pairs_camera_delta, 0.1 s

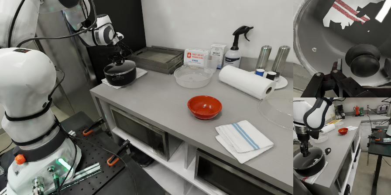R -207 -263 1145, 16 60 78, -98 3 18, 67. Camera 562, -12 -82 -56

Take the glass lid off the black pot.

position x=+0 y=+0 z=+0 rotation rx=-0.1 ry=+0.0 rz=+0.0 grip=-4
